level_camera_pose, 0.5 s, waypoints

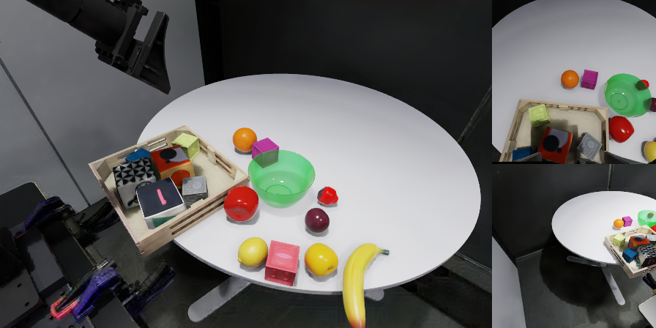R -167 192 443, 51 68 52, 73 -2 -69, 73. Camera 484, 0 65 76, 100 0 0
R458548361551568552573498431073

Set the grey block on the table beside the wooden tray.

R461558360559566547555510417062
